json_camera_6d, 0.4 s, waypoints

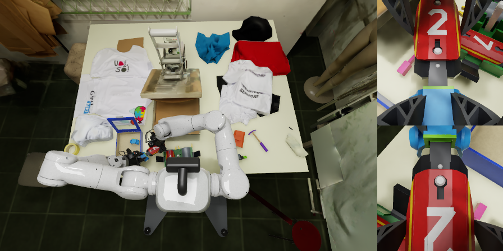R -210 144 1245, -32 53 79, -60 -75 26, 64. L -292 199 1213, 46 -6 88, 60 76 -26, 30. Camera 1343, -1 -32 -95
{"right": {"position": [-0.210, 0.144, 1.245], "rotation": [-0.731, 0.395, -0.556, -0.604, -0.753, 0.259], "gripper": 0.064}, "left": {"position": [-0.292, 0.199, 1.213], "rotation": [0.651, -0.650, -0.391, 0.600, 0.757, -0.260], "gripper": 0.030}}

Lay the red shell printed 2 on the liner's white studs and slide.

{"right": {"position": [-0.211, 0.147, 1.251], "rotation": [-0.731, 0.396, -0.556, -0.605, -0.753, 0.259], "gripper": 0.062}, "left": {"position": [-0.293, 0.199, 1.214], "rotation": [0.653, -0.650, -0.388, 0.600, 0.757, -0.259], "gripper": 0.000}}
